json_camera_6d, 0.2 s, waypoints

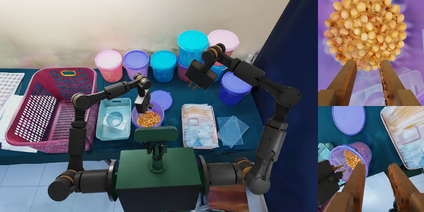R 183 -109 961, -24 45 86, 81 58 -8, 19. L -87 33 1124, 8 66 75, -30 73 -62, 20. Camera 1153, -1 -54 -84
{"right": {"position": [0.183, -0.109, 0.961], "rotation": [0.534, -0.676, 0.508, 0.809, 0.582, -0.077], "gripper": 0.019}, "left": {"position": [-0.087, 0.033, 1.124], "rotation": [0.951, 0.171, -0.256, -0.297, 0.730, -0.616], "gripper": 0.020}}

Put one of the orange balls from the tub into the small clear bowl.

{"right": {"position": [0.181, -0.106, 0.963], "rotation": [0.529, -0.677, 0.511, 0.814, 0.576, -0.080], "gripper": 0.020}, "left": {"position": [-0.061, 0.087, 1.178], "rotation": [0.952, 0.175, -0.253, -0.298, 0.727, -0.619], "gripper": 0.021}}
